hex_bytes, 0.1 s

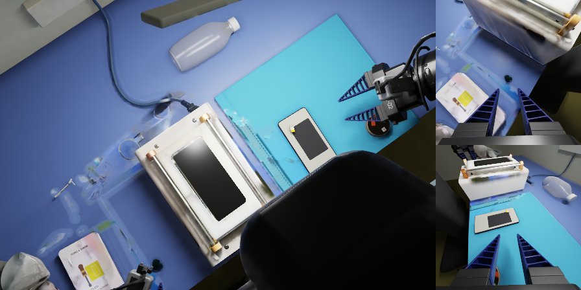R 264 1095 243, -80 54 -25, -30 0 95, 40. L -137 1103 -107, 19 82 54, 94 0 -34, 43. Camera 1162, 0 99 15, 100 0 0

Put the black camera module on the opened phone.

8008008008008008009D57DE7F789E800800800928
